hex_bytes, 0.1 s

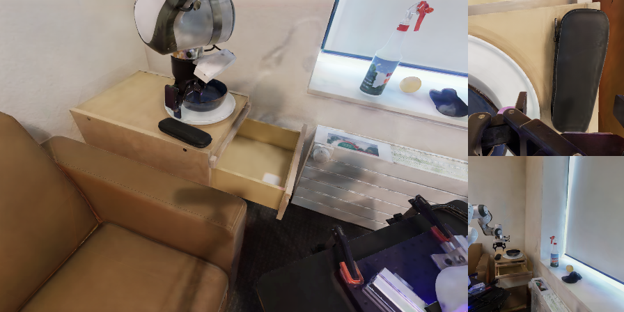R -116 377 575, -7 100 2, -49 -2 -87, 85. Camera 470, 4 70 72, 100 -6 0

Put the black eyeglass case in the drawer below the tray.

7ED80080C80C7FA7FD014
